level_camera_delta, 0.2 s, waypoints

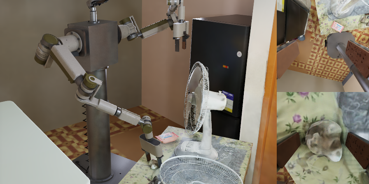R 93 1021 1603, 17 97 16, 67 0 -74, 83. L 276 444 2050, 3 100 0, -58 2 -82, 84. Camera 1042, 0 34 94, 100 0 0

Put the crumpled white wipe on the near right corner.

R500500500500500500495 L500500500500500500500
